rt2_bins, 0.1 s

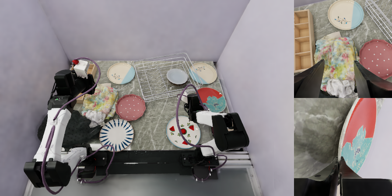R 319 -356 50, 69 -36 -62, 42 -50 76, 5. L 326 281 280, 87 -23 -43, -26 -97 0, 54. Camera -174 3 955, 52 -2 -85, -1 -100 2

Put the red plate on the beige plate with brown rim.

0 123 123 135 125 127 119 255 128 128 128 128 128 128 96
